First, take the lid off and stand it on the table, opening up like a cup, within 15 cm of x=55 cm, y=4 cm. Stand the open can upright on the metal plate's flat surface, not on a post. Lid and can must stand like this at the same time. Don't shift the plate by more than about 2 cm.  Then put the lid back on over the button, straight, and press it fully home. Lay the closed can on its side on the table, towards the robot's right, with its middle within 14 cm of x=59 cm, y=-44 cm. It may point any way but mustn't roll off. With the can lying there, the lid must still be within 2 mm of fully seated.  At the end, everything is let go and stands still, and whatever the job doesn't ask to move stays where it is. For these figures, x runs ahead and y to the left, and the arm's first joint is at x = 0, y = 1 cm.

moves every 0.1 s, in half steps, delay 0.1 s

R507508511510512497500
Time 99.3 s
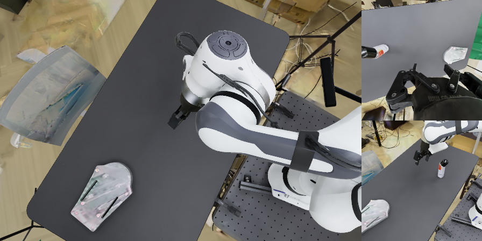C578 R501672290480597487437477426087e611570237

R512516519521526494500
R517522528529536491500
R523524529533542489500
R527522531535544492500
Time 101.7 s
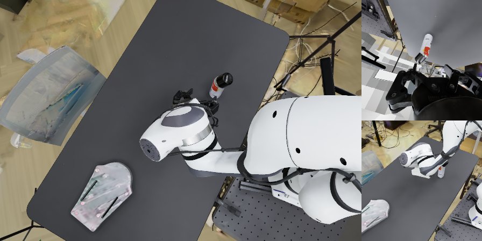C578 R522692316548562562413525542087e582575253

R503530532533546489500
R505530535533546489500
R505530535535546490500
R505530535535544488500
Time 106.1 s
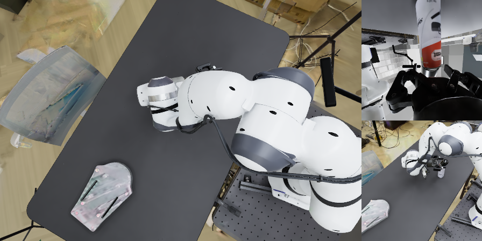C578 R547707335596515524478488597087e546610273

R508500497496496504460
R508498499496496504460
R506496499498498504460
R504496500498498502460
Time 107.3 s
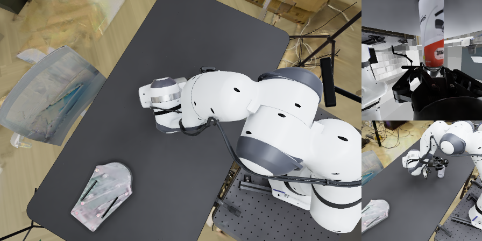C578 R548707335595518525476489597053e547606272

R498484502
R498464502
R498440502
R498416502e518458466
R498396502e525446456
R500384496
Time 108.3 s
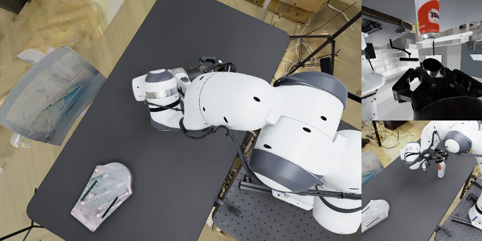C578 R546687336595518526476489596053e551598265

R513484491
R511488493
R509488493
R507488495
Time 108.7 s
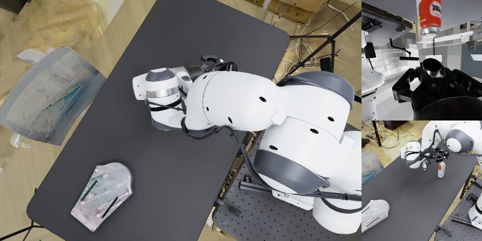C578 R547686335595518525476490597053e553596265

R507488495
R504490496
R502492498
R500496498
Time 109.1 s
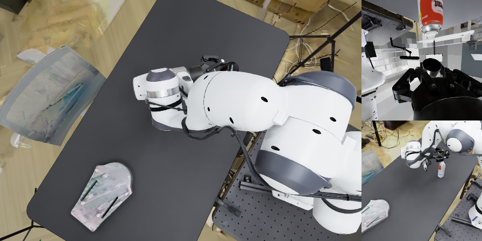C578 R548685335595517525477490597053e553596265

hold
hold
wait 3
R500502502459492490490
R500502502416484477490
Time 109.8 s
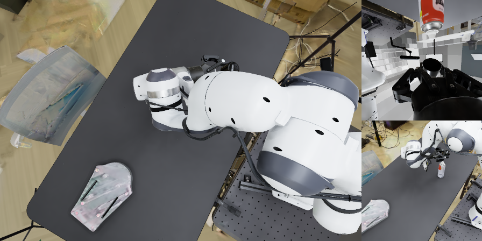C578 R548684335595517525476492597053e554595264

R500502502381476468490
R499500506365474464490
R501498508359474464490
R503498508357474463490
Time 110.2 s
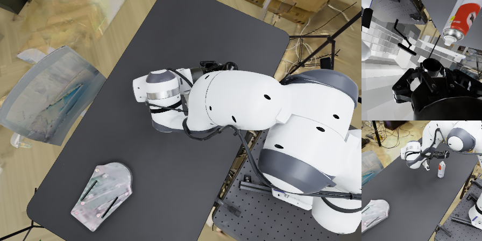C578 R548685334595517525470548582053e554595265

R503496508355472463490
R501496508353472461490
R501496508353472461490
R501498508353472461490
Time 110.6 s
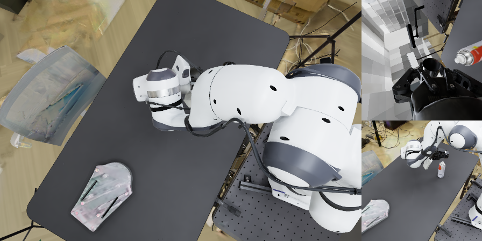C578 R548685334595517525477595522053e556595268

R501498508353472461490
R501498510353472463490
R501498510355472463490
R501498510355474463490e507502515
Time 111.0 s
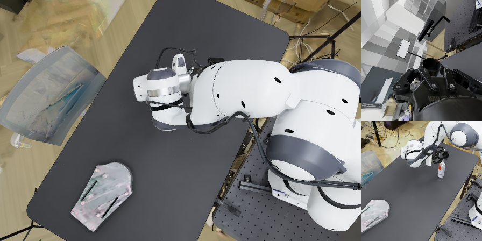C578 R548685333595517526496590457053e557595270

R499498510355474461490e505504515
R497498510355472461490
R497500508353474461490
R497500510353474463490
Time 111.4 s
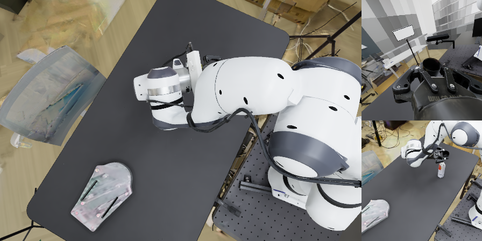C578 R548684333595517526521526406053e558595272

R474518503400470476490
R448536497445466490490
R435548489476466502490
R423560484489464507490
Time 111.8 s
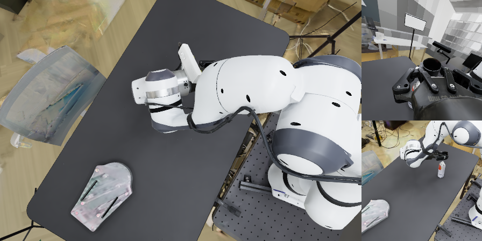C578 R545685332593519531535476409053e559595272

R421566484497462510490
R425564486499464512490
R425564486503464514490
R423564484504464517490
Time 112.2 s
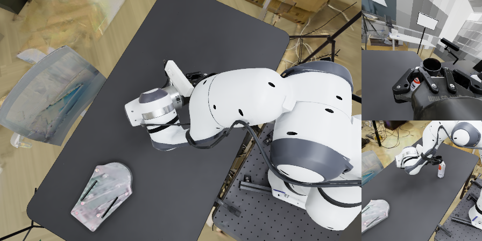C578 R534693328585524547552474419053e556595270

R427562485504466517490
R425564482504466517490
R423568482506466517490
R425568482506468517490
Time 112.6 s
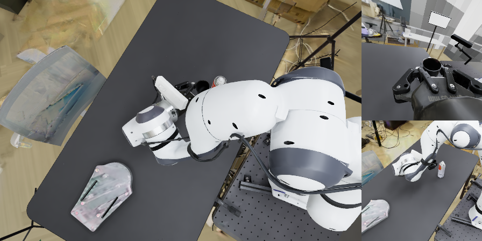C578 R523700325574529561567478429053e554596267

R424570480504468517490
R422574480504468517490
R422572480504468517490
R422574478504468519490e469528487
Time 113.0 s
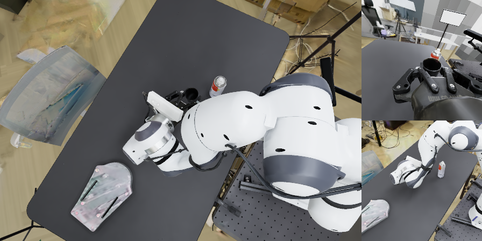C578 R513708321560531574580484442053e551598265

R420576478504466519490e469528485
R422572478502468518490
R424574480502468516490
R423576482502468516490
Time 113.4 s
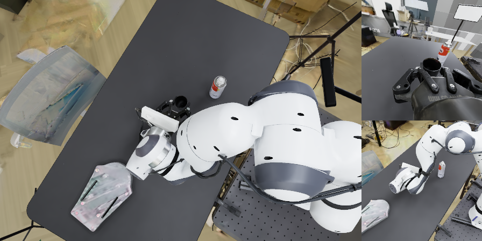C578 R503716317546534582589489455053e548601263

R431572485502472516490
R445574488503478514490
R454570493503482512490
R462566496501486512490
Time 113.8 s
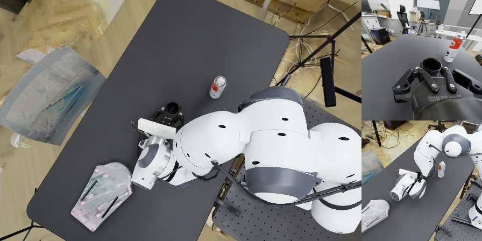C578 R493725313529535589596495471053e544605261

R470552501501492510490
R476548504499496508490
R477544506499498508490
R479544506499500508490
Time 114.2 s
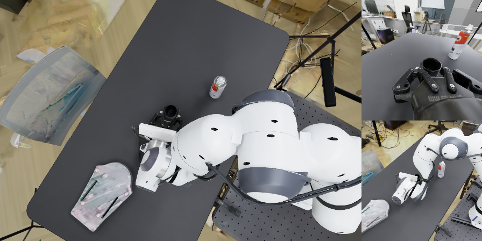C578 R490730312524534591597497476053e541608261

R483544506499500508490
R483544506499500508490
R483544506499500506490
R483540506499500506490
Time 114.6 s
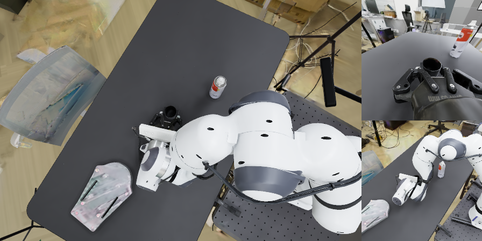C578 R490733312524535591597497476053e540611262

R483536504499500506490
R485532505499502508490
R485528505499502508490
R485524507499500508490
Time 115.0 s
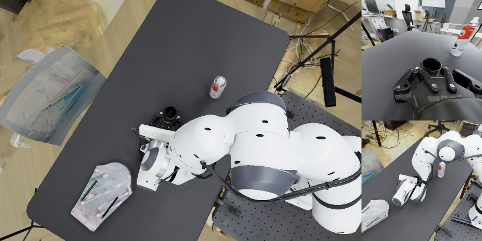C578 R490735312524535591597497476053e539612262

R485522507499500506490
R487522505499500506490
R487522505499500506490
R489520505
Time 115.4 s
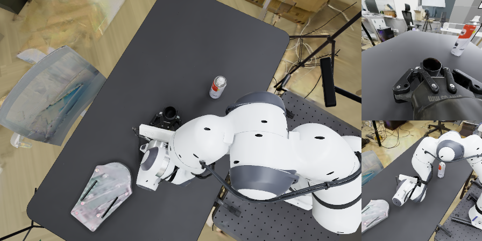C578 R489736313523535591597498476053e539613262

R492514503
R496514500
R498514500
R500514498
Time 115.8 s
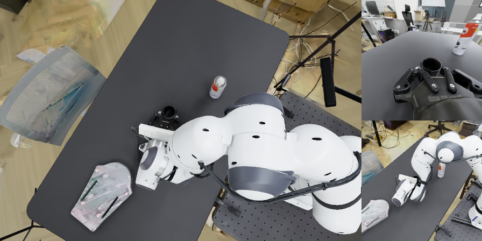C578 R488736313523534591597500476053e538614261

R500514498
R500514498
R500514498
R500514498
R500514498
R500514498
R500514498
R500508498498500500535
R500500498498500500535
R500500498498500500535
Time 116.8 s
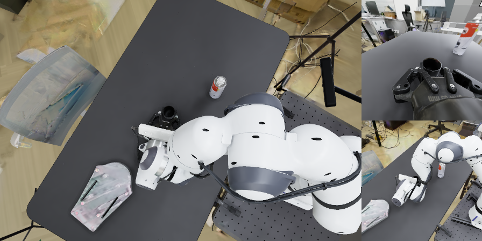C578 R488737313523535591597500476056e538614262

R502494500500500500527
R502488500500500500518
R502486502500500500510
R504452498
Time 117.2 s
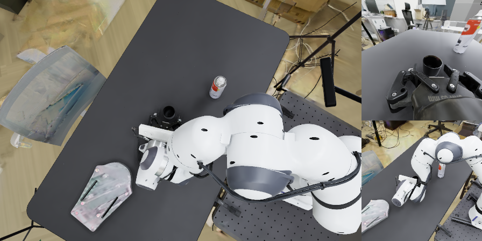C578 R488739313522536591597500476087e538614262

R507420495500502500500
R528396497500508500500
R557382498498512498500
R586392503496516496500
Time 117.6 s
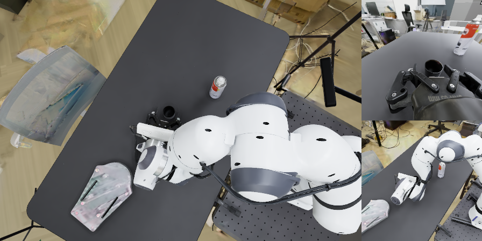C578 R486734313522536591597502476087e539612261

R605404511495518493500
R609422513493518493500
R615438514493518493500
R617448514490520495500
